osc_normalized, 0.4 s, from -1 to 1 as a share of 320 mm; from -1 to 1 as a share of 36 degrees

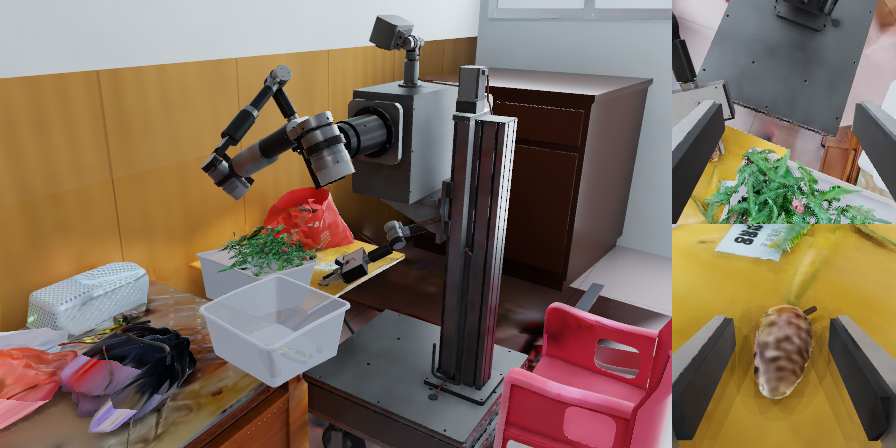R 355 -81 -13, 73 46 -50, 53 -85 0, 37. L 277 46 436, -52 -12 -85, -33 94 7, 52. Camera -795 1445 896, 55 -76 -34, -81 -59 0

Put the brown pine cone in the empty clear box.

[-0.089, -0.105, 0.150, -0.004, -0.002, -0.071, 0.10, 0.000, 0.000, 0.000, 0.000, 0.000, 0.000, -0.27]
